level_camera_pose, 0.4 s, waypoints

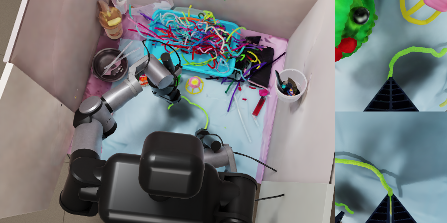R 106 1675 142, -13 95 30, -16 28 -95, 5. L 14 1682 298, 23 95 -20, 85 -29 -43, 0. Camera 1706, 0 99 15, 100 0 0
R526919285487595530484528405005 L503921325523595480585471457000

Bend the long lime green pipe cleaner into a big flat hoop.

R527919285487595530484528405000 L508920328526597502564485425021
